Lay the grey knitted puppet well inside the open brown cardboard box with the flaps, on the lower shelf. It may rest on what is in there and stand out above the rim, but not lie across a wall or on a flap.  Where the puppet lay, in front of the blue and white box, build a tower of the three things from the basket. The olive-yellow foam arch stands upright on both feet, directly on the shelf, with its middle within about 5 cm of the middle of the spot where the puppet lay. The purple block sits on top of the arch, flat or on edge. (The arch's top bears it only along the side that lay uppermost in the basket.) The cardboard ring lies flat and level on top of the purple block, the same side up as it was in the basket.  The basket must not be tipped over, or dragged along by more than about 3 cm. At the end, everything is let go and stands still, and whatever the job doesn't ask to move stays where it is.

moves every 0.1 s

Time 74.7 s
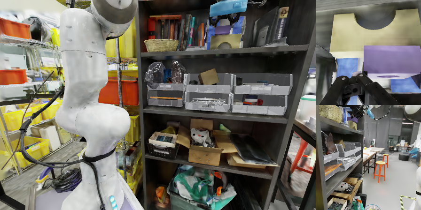C515 R589451447533563570409500542067e467460357

hold
hold
hold
R499499499500500500522
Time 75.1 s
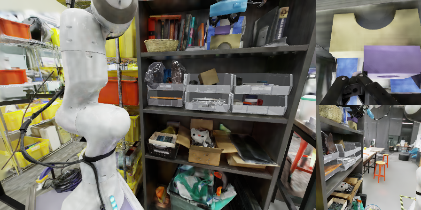C515 R589451447533563570409500542067e467460357

R499499499500500500522
R499499499500500500522
R499499499500500500514
R498496496500500500505
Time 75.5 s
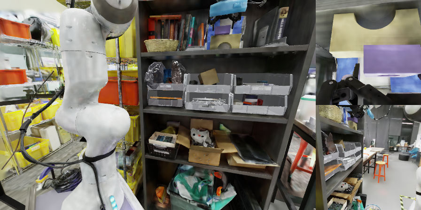C515 R589451447533563570409500542088e467460357

R496493492
R491485482
R487477473
R476475470
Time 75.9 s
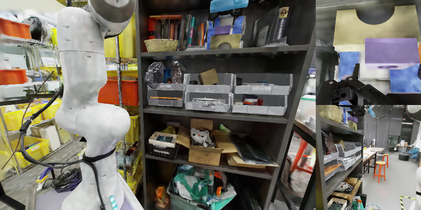C515 R588446444534561572409500542088e466459354

R466476469
R462480474497500502500
R453488486497500503500
R448496496497500504500
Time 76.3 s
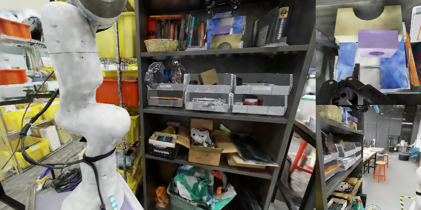C515 R579438437534561571409502542088e462457346

R444502503497500504500
R455504504498500503500
R457506506498500503483
R458507509497500502483
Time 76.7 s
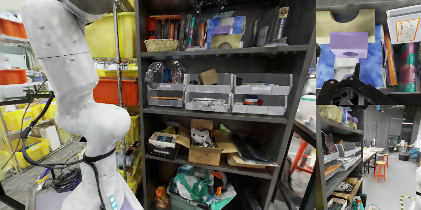C515 R565437440531563571408500539082e457457338

R455508512497501502485
R463506511497502501495
R462506511497502501487
R462507510497501501486
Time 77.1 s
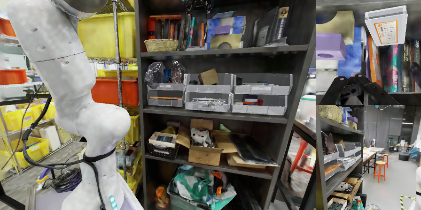C515 R553438445528565571407500537065e453457334

R458508512496501502488
R466507509497502501500
R465507509496502501487
R464507510496502501487
